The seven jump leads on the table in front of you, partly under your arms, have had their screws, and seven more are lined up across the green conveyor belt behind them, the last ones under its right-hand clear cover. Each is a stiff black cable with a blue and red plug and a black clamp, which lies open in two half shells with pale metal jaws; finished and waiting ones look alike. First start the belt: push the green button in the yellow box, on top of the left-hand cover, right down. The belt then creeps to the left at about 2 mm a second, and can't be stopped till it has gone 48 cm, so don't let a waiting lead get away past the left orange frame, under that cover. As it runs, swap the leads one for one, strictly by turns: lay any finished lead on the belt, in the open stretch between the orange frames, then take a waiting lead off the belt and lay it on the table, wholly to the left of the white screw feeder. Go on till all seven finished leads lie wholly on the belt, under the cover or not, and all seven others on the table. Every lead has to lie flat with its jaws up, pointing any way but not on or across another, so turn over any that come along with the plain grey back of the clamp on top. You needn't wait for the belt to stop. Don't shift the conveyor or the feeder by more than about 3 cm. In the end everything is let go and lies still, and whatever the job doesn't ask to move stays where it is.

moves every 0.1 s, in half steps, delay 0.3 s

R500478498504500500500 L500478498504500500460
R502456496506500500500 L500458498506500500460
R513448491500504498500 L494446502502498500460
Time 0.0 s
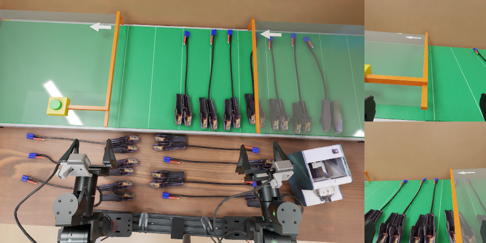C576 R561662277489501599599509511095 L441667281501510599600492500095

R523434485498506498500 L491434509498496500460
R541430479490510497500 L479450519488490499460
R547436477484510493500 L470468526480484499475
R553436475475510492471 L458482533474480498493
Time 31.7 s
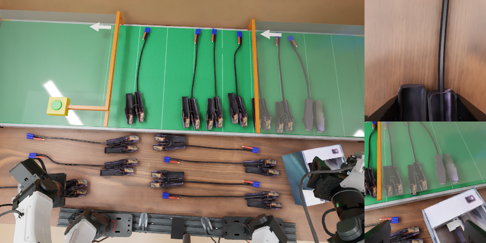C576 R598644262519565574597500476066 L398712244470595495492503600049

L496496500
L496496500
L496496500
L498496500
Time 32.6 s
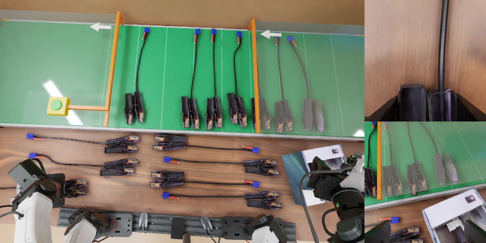C576 R598644262519565574597500476066 L397711244469595496491502600049

L491486509504500504516
L485474515506500506512
L481464519508500507500
L485446517506500506500
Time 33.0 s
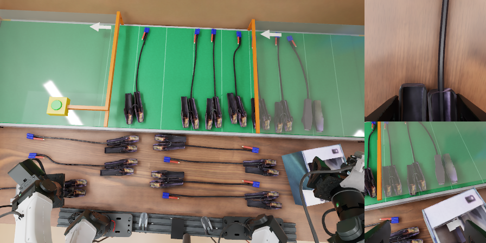C576 R598644262519565574597500476066 L397711244468595496491501600063

L489436513504500504500
L505426516
L523422521504500500500
L544430529506498498500
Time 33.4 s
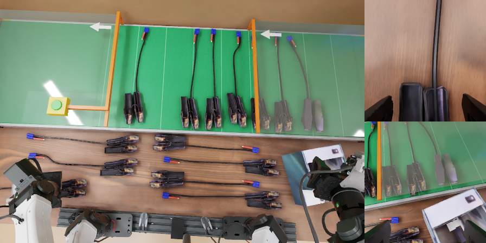C576 R598644262519565574597500476066 L396705244466594497491500600064

L555442539508496496500
L561454540510492495500
L563454538508488494500
L564450536506486494500
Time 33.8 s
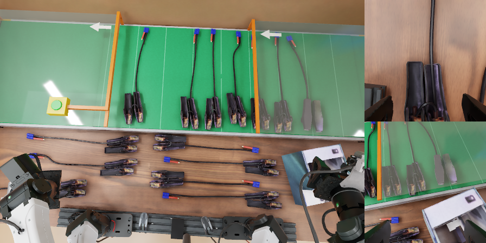C576 R598644262519565574597500476066 L404695246469595496495502600064

L558452536506486496500
L564474536506484494500
L572494536506484494500
L574504533503484492500
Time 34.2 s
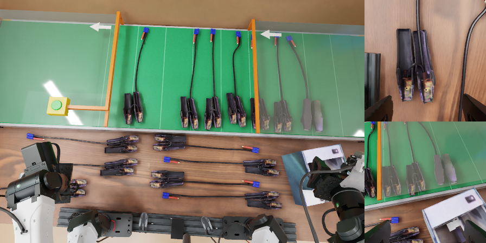C576 R598644262519565574597500476066 L415688251472596497497502600064

L576514531503484492500
L578522531503484490500
L576528529501484490500
L556520523501484490500
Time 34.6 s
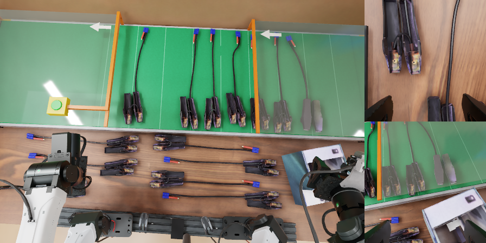C576 R598644262519565574597500476066 L426689256473596497497502600064

L545524515501486490500
L543526515501490492500
L543530511499494492500
L536530502496494492500
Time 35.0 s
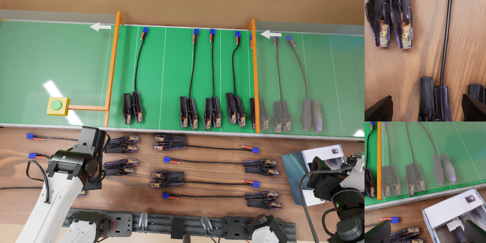C576 R598644262519565574597500476066 L434693259475597497493501600064

L524532495494494494500
L517532491494494494500
L513532489492496495500
L513528489492498495500
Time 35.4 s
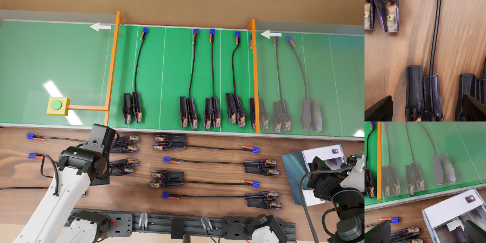C576 R598644262519565574597500476066 L439696263477597500492498600064

L513526489492498497500
L511526489494498496500
L511526489494498496500
L511520487494498496500
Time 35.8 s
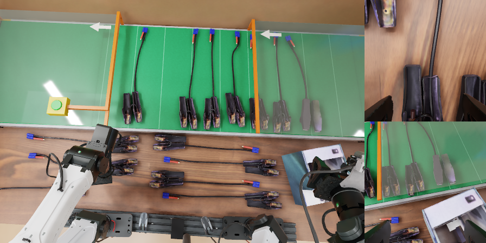C576 R598644262519565574597500476066 L439699263477597499491499600064

L511516487492498497500
L511512489494498496500
L509512491494498496500
L509510491494500496500
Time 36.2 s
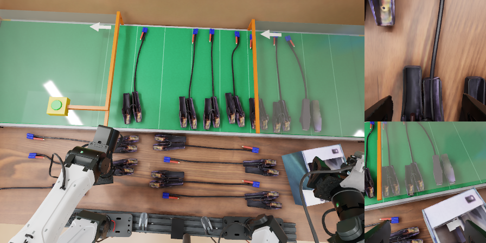C576 R598644262519565574597500476066 L439701262477597499491499600064

L509510491494500496500
L509510491494500496500
L508506494
L504504496
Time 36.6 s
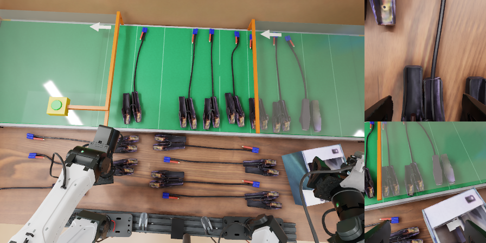C576 R598644262519565574597500476066 L440701262478597498491500600064

hold
hold
hold
hold
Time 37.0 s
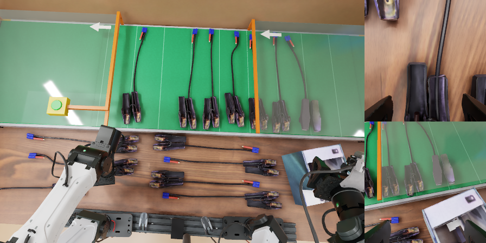C576 R598644262519565574597500476066 L440702261479598496490502600064

L500514500
L500528500
L500526498
L500524496
L500520500
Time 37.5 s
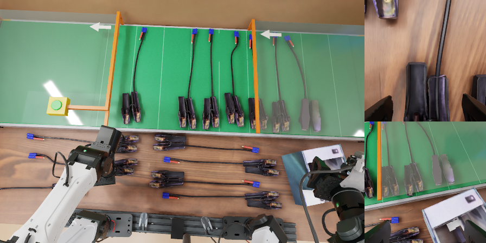C576 R598644262519565574597500476066 L441704262479598497490502600064

L500520500
L500516500
L500516500
L500516498
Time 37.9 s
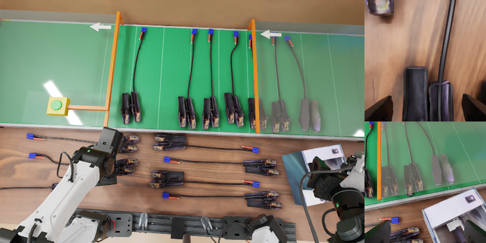C576 R598644262519565574597500476066 L441708261479598496490502600064

L498514498
L498510500
L500508500
L500504500
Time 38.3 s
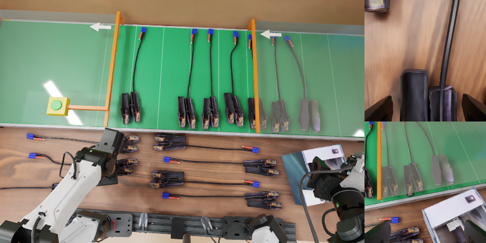C576 R598644262519565574597500476066 L441711261479598496490502600064

hold
hold
hold
L498500502500500500466
